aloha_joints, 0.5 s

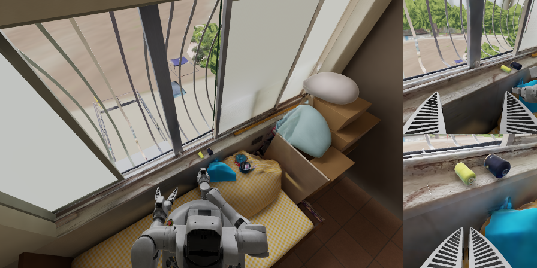R joints -41 -12 -44 -102 44 -37 -51, 580 25 341, 78 8 -62, 11 -99 1, 9. L joints 128 -4 -7 -163 -6 18 -5, 336 258 536, 92 1 -38, 1 -100 1, 119. Camera -104 -6 1675, 64 3 -77, 4 -100 -1
[2.233, -0.061, -0.131, -2.848, -0.098, 0.309, -0.085, 0.99, -0.716, -0.204, -0.762, -1.772, 0.767, -0.652, -0.894, 0.08]

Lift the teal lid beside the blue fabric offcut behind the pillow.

[2.233, -0.061, -0.131, -2.848, -0.098, 0.309, -0.085, 0.99, -0.743, -0.174, -0.753, -1.595, 0.654, -0.526, -0.754, 0.08]
